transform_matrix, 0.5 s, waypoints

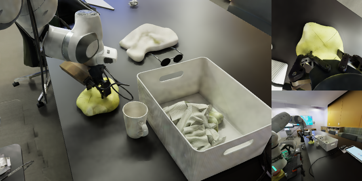R 486 486 25, 0 4 -100, -41 91 3, 89. Camera 329 -349 695, 28 74 -61, 93 -36 0
matrix: -0.912 -0.411 0.004 0.486 -0.410 0.911 0.036 0.486 -0.018 0.031 -0.999 0.025; gripper: 0.089

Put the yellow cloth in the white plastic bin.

matrix: -0.917 -0.398 0.003 0.491 -0.398 0.917 0.000 0.481 -0.003 -0.001 -1.000 0.021; gripper: 0.024
